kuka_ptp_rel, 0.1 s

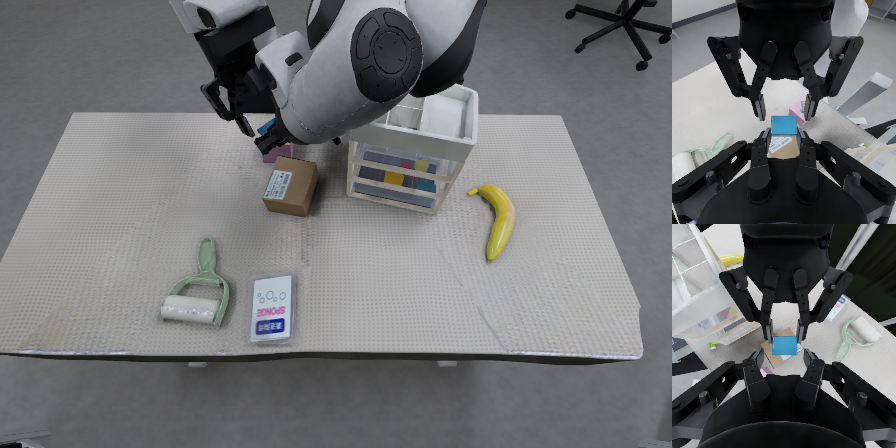R joints 40 -30 -35 -163 -4 158 -79, 415 -150 228, 29 29 -91, 70 -71 0, 62. L joints -16 19 -12 -108 -34 110 80, 444 -124 221, -45 -43 -78, -69 72 0, 39. Camera 841 -27 659, -45 0 -89, 0 100 0

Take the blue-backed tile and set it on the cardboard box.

R: PTP_REL {A1 -0.94, A2 -1.23, A3 0.70, A4 0.03, A5 -0.41, A6 -1.29, A7 0.28}
R: GRIP(62.4)
L: GRIP(0.0)
